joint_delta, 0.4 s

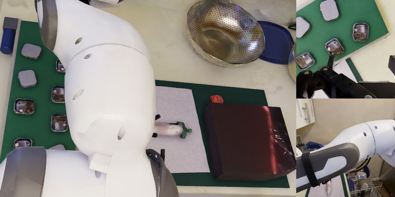R joints 71 42 14 -59 -4 105 118, 765 -115 166, 9 11 -99, 82 -57 1, 87. Camera 145 -9 859, 49 -30 -82, -16 -96 25

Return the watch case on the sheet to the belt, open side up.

done
